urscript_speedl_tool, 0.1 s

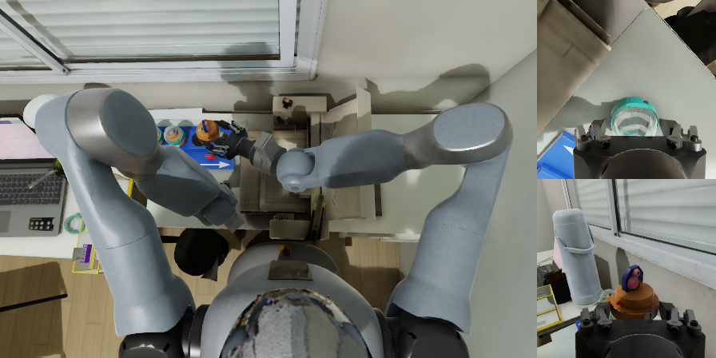R -206 796 320, -82 31 47, 52 9 85, 64. L -223 989 178, -23 94 27, -76 0 -65, 71. Camera 1002, -4 97 22, 100 5 0

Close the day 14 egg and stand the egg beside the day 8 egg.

speedl(in_tool([0.000, 0.000, 0.000, 0.00, 0.00, 0.00]), a=5) # right
rq_move(198) # right
speedl(in_tool([0.000, 0.000, 0.000, -0.03, 0.04, 0.02]), a=5) # left
rq_move(182) # left
